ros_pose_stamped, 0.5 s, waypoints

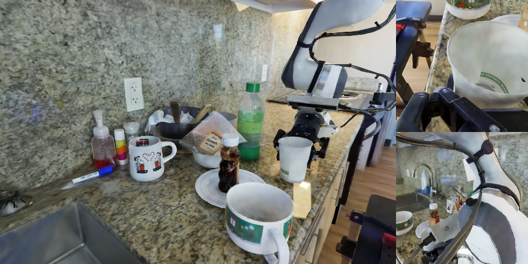R 370 -151 56, -7 87 -49, 100 7 -2, 76. Camera 206 437 338, 62 -71 -33, -76 -65 -1
pose: {position: {x: 0.3696, y: -0.1507, z: 0.0560}, orientation: {x: -0.592, y: -0.627, z: -0.340, w: 0.376}}
gripper: {position: 0.0764}

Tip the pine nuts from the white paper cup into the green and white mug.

pose: {position: {x: 0.3796, y: -0.1537, z: 0.0472}, orientation: {x: -0.598, y: -0.621, z: -0.345, w: 0.371}}
gripper: {position: 0.0762}
